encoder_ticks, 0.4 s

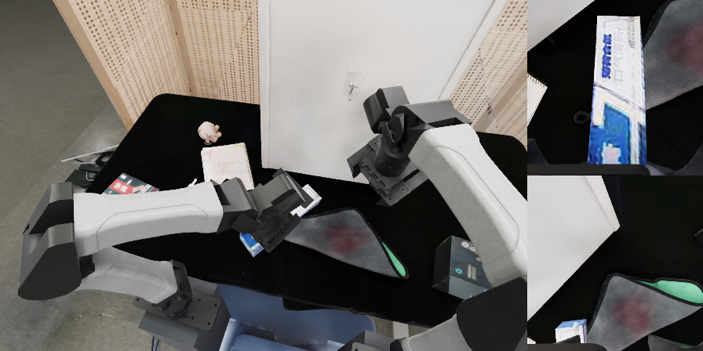R joints 27 91 93 -74 18 67, 298 -113 216, 41 -14 -90, -64 -75 -17, 74. L joints -50 68 47 -42 -18 -11, 190 94 104, 52 -12 -85, -51 -84 -19, 52. Camera -114 -3 725, 59 18 -78, 28 -96 -1
2357,3080,3105,1208,2251,2806,74,1481,2826,2582,1574,1838,1918,52

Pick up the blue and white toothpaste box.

2431,3106,3090,1178,2191,3125,74,1565,2783,2577,1633,1989,2235,30
